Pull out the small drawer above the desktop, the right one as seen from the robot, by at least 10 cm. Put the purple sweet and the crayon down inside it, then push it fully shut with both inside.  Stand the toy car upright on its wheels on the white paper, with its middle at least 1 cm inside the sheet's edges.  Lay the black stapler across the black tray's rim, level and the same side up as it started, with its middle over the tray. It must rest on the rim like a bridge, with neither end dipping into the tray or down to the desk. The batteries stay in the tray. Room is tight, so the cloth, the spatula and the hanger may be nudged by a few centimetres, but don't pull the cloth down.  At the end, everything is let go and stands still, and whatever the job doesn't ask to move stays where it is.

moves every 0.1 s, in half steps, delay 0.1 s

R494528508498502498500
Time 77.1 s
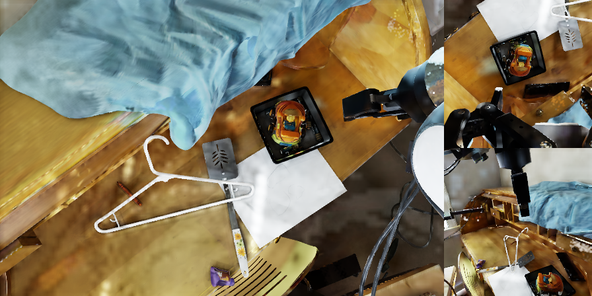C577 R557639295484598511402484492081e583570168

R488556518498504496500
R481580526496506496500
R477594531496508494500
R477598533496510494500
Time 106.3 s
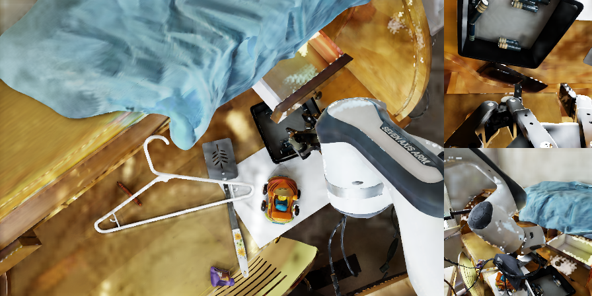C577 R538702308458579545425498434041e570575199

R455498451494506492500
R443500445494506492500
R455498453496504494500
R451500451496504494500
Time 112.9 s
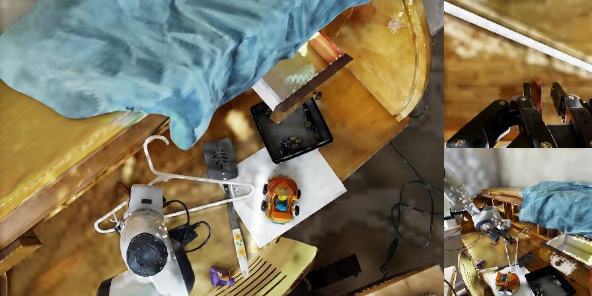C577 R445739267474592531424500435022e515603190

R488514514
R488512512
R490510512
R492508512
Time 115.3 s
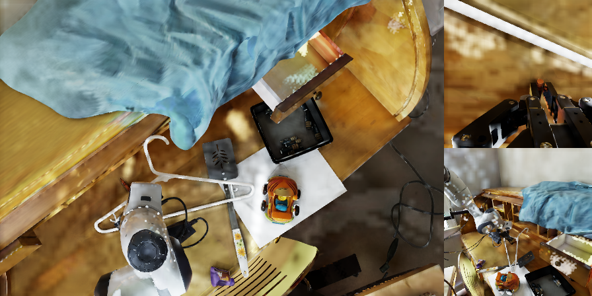C577 R443742269473591532424500435007e513606193

R500500498500500500494
R500500498500500500494
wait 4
R508486492
R514472482
R527462469
R539450457
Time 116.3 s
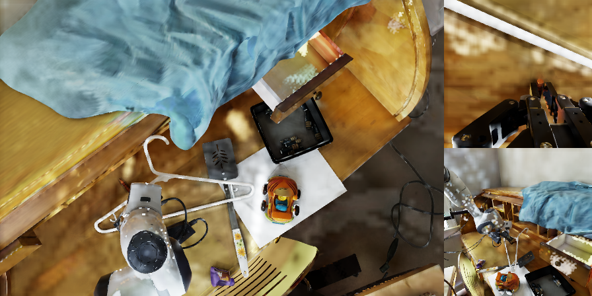C577 R443741268472590532424500435006e514605192

R553450443
R562454437
R563460440
R553470453
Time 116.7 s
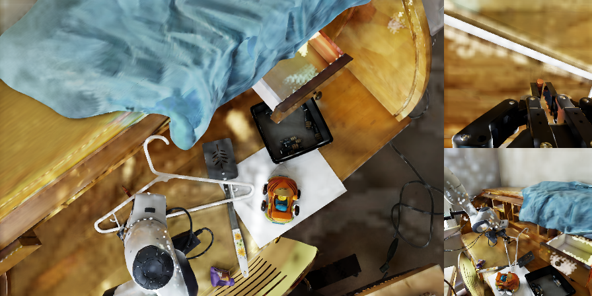C577 R448736262472590533424501435006e517600188

R545474457
R539476463
R535478465
R531478467
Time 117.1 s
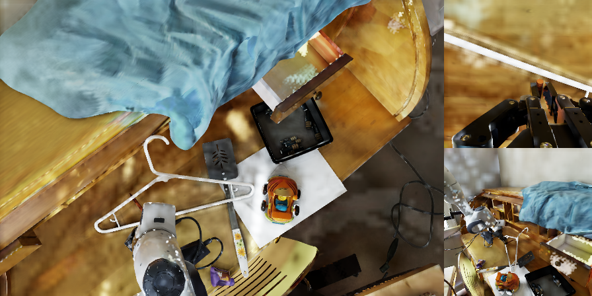C577 R452735258473590533424501435006e520596187

R529478469
R527478471
R525480471
R525480473
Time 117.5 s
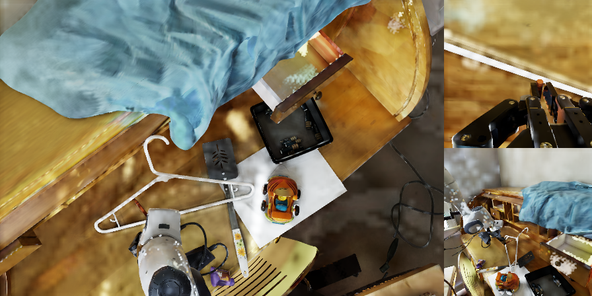C577 R455734255473590533424501435006e521594186

R521482474
R518482480
R514484484
R512484486
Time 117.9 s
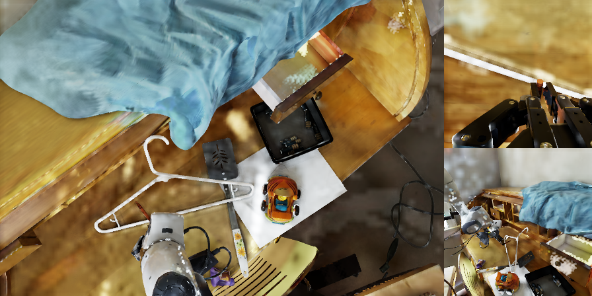C577 R456734253473591533424501435006e523593185

R510486488
R508486488
R508486490
R506490492
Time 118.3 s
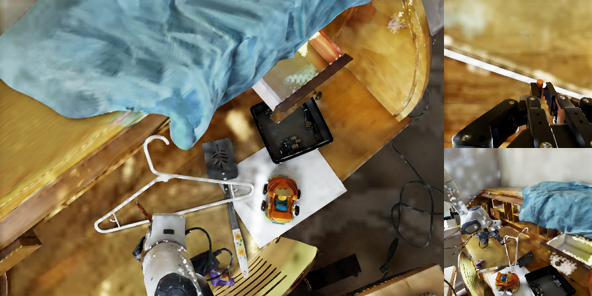C577 R457732252473591532424500435006e524592185

R504494496
hold
hold
R498504500
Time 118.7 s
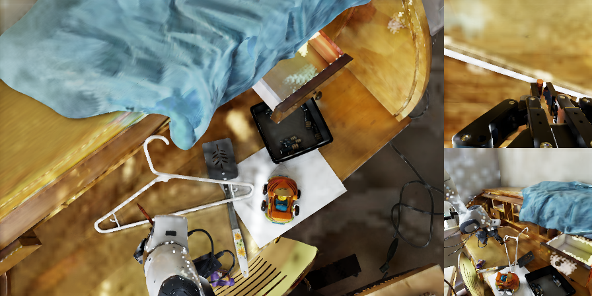C577 R458731252472591532424500435006e525591185

R498504500
R496504500
R498504502
R498504502
R498504502
R498504502
R498504502
R534476511498496502494
R568448520496492504494
R601418534494486506494
R617394543494484508494
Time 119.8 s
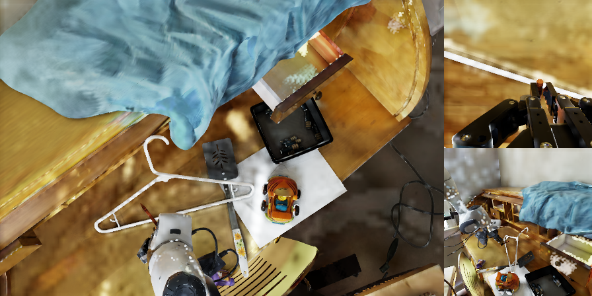C577 R463730253472591529424497435006e531587189

R595402534498484508494
R587408526498484506494
R564432510498484504494
R574428518496484504494
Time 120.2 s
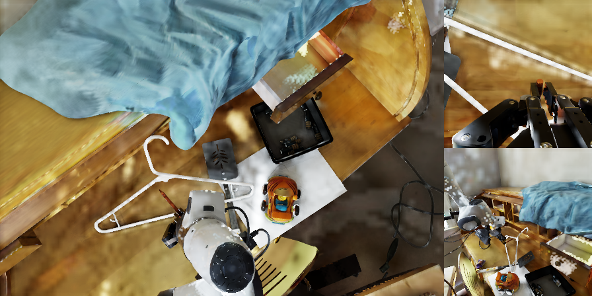C577 R476717260466591526428493431006e549579195

R589422538496486504494
R605410559496488504494
R608402575496492504494
R604400579496496502494
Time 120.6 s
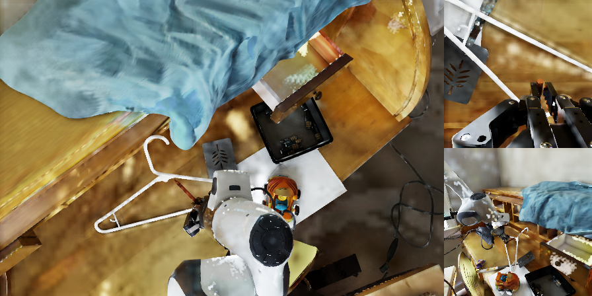C577 R489708269464591521431489429006e560574191

R588412572
R572426568498498500494
R558438565
R539456549
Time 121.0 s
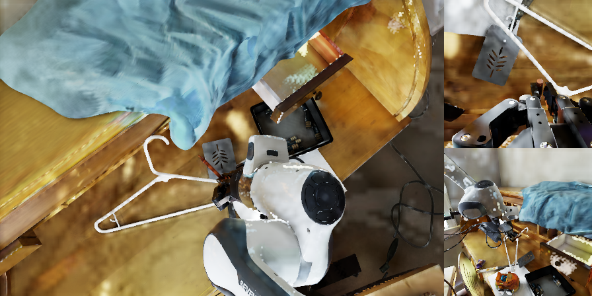C577 R501697279463591520430487430006e568572185

R537460553498496500494
R539460561498496500494
R544454573496496500494
R537462561
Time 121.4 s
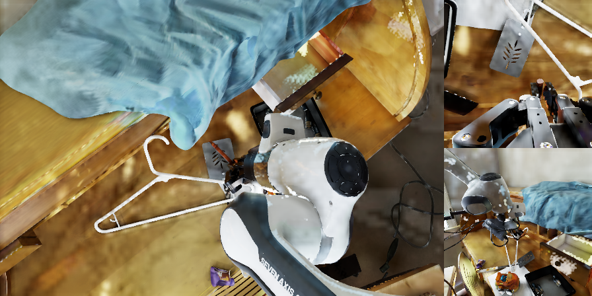C577 R507692287463591518430485431006e570572185

R536462567
R536464569498498500494
R542462579
R534472567
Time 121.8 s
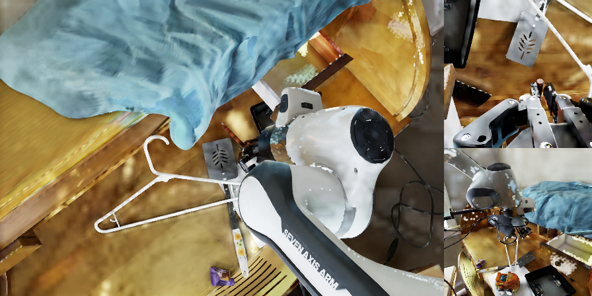C577 R513685295462591517429484431006e571572186

R536472573
R536472575496496498494
R542468585
R534474571
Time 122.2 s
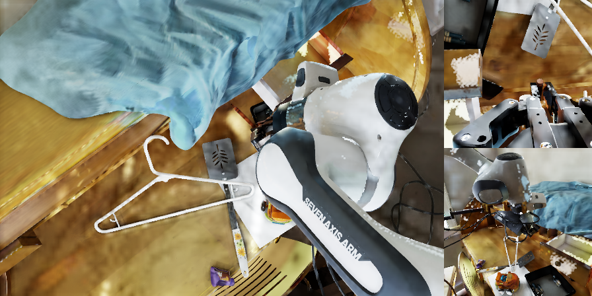C577 R518681304462591516429483432006e572572190

R538480577498498500494
R540486579
R546488585500498500494
R554494593502502502494
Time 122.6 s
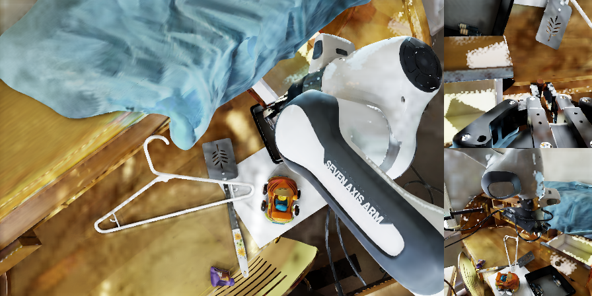C577 R524677313462591516428481434006e572574195

R558500595504504504494
R546506583506502504494
R544512583506502506494
R542514585508504510494
